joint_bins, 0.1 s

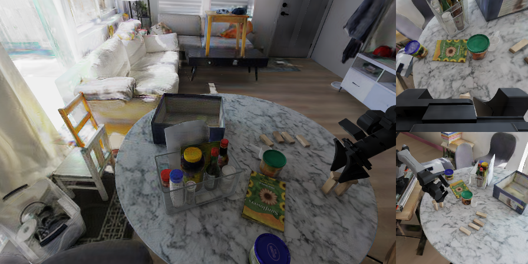R joints -38 128 110 -73 -42 -73, 382 -190 94, 40 54 -74, 63 -75 -21, 56. Camera 370 455 587, 59 -51 -62, -63 -78 5

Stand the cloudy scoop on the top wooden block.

127 126 132 126 129 134 192
